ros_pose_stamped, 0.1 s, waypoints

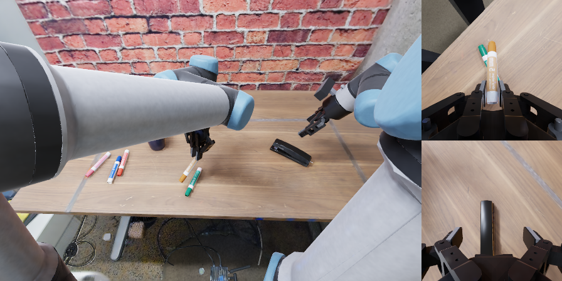R 558 -301 155, 25 35 -90, 81 -59 0, 85. L 460 82 124, -26 11 -96, 70 71 -11, 16. Camera 39 24 639, 68 2 -73, 2 -100 -1
right_pose: {position: {x: 0.5577, y: -0.3013, z: 0.1552}, orientation: {x: -0.869, y: -0.442, z: -0.196, w: 0.101}}
right_gripper: {position: 0.0849}
left_pose: {position: {x: 0.4597, y: 0.0821, z: 0.1242}, orientation: {x: -0.382, y: -0.913, z: -0.002, w: 0.142}}
left_gripper: {position: 0.0163}

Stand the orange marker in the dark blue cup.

right_pose: {position: {x: 0.5578, y: -0.3014, z: 0.1552}, orientation: {x: -0.870, y: -0.443, z: -0.191, w: 0.101}}
right_gripper: {position: 0.0850}
left_pose: {position: {x: 0.5148, y: 0.1426, z: 0.1771}, orientation: {x: -0.429, y: -0.902, z: 0.048, w: 0.016}}
left_gripper: {position: 0.0000}
